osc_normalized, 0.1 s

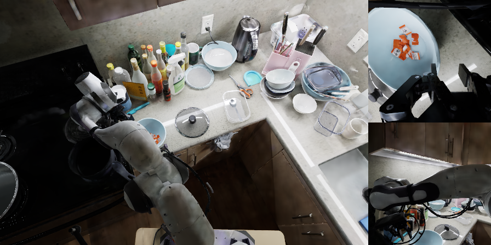R 616 381 243, -14 -34 -93, 40 84 -36, 39. Camera 127 100 1211, 46 0 -89, 0 -100 0

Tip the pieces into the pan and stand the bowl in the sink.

[-0.015, -0.018, -0.031, 0.001, 0.007, -0.006, 0.09]
